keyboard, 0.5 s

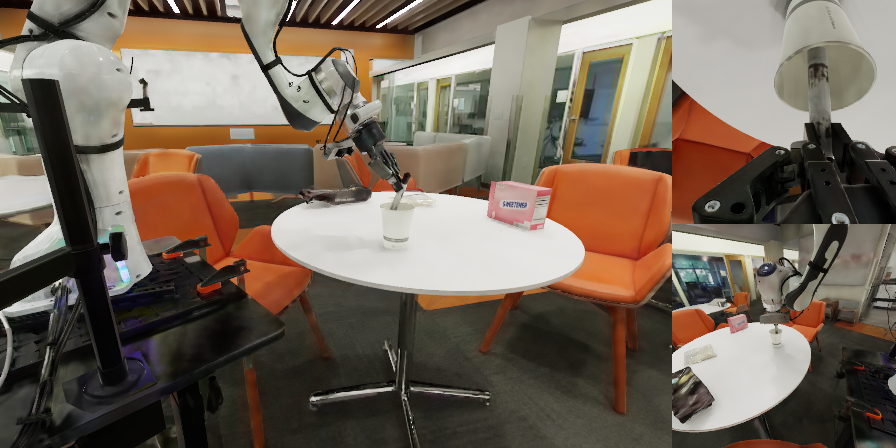R 156 169 842, 53 81 -26, 45 0 89, 17. Camera 332, 0 30 95, 100 0 0

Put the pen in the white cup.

> a1 f27 x17
